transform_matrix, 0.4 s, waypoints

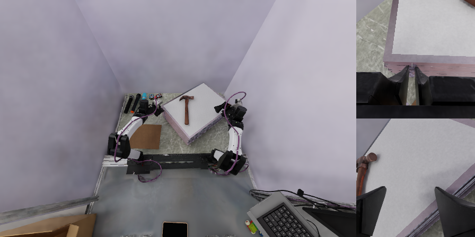R 341 -351 252, 93 15 -33, -4 -85 -52, 87. L 375 120 194, 56 -74 -37, -80 -60 0, 10. Camera -170 18 977, 51 -3 -86, -2 -100 3
right matrix: 0.358 -0.040 0.933 0.341 -0.498 -0.853 0.155 -0.351 0.790 -0.520 -0.326 0.252; gripper: 0.087
left matrix: 0.221 -0.799 0.560 0.375 -0.293 -0.602 -0.743 0.120 0.930 0.000 -0.367 0.194; gripper: 0.010

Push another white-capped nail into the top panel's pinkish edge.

right matrix: 0.358 -0.039 0.933 0.342 -0.498 -0.853 0.155 -0.351 0.790 -0.520 -0.325 0.252
left matrix: 0.209 -0.795 0.570 0.385 -0.280 -0.607 -0.744 0.105 0.937 -0.004 -0.349 0.195; gripper: 0.000
